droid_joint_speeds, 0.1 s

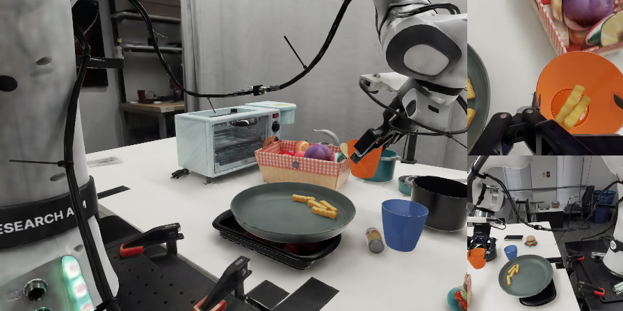R joints -13 40 -5 -97 52 121 48, 656 -65 130, 13 61 -78, 98 -17 4, 74. Camera -64 -374 335, 67 70 -26, 72 -69 -3

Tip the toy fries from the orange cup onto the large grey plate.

[0.01, 0.01, -0.01, 0.02, -0.03, -0.03, 0.03, 0.61]
